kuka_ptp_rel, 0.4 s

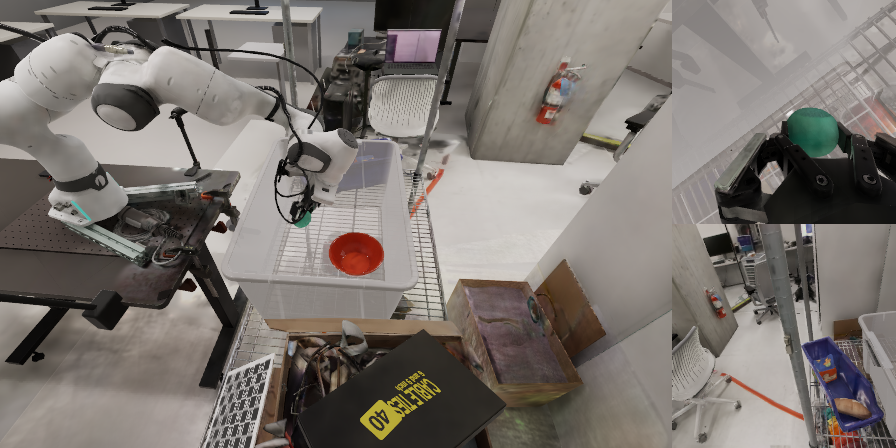R joints -4 65 18 -64 -12 102 47, 626 98 33, -45 2 -90, 51 83 -23, 60. Camera 844 -593 720, -10 70 -71, 99 14 0

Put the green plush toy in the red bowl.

PTP_REL {A1 -1.38, A2 -6.31, A3 0.50, A4 -0.33, A5 -2.50, A6 -0.84, A7 -4.83}
GRIP(19.4)
